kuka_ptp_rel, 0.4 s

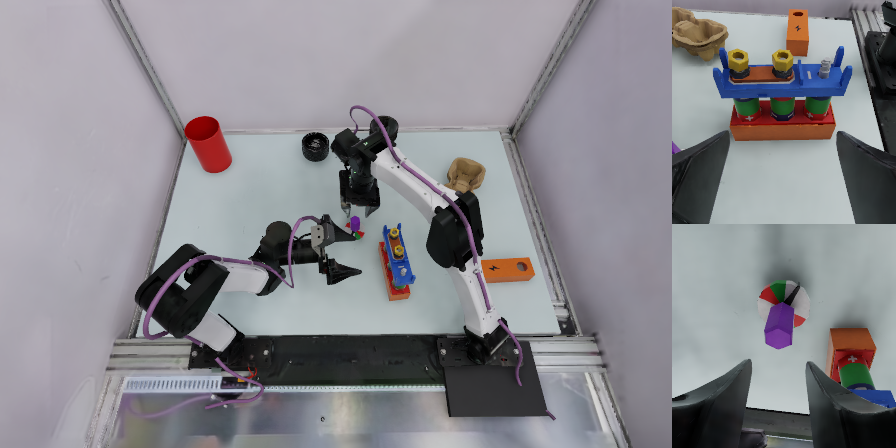R joints 38 129 124 -75 3 35, 345 -14 132, 17 8 -98, 5 -100 -7, 46. L joints -37 87 22 61 47 3, 210 0 153, 11 -99 -4, -99 -11 1, 87. Camera -183 30 969, 51 1 -86, 0 -100 -2

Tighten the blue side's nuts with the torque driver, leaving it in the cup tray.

R: PTP_REL {A1 0.01, A2 0.37, A3 0.42, A4 -0.49, A5 0.18, A6 0.02}
R: GRIP(46.2)
L: GRIP(87.6)
